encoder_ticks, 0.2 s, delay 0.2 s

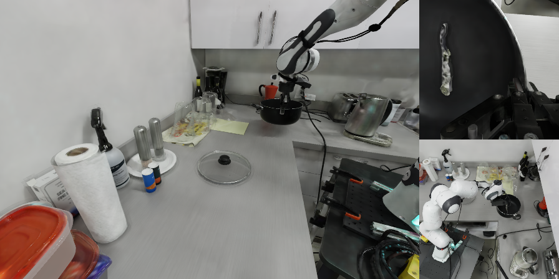R joints -15 21 -16 -116 3 138 -57, 510 -317 181, -3 -5 -100, -42 91 -3, 4. Camera 253 641 494, 55 -68 -48, -78 -63 1
1873,2288,1864,728,2084,3614,1396,4

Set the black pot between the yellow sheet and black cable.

1817,2432,1875,860,2157,3641,1417,0
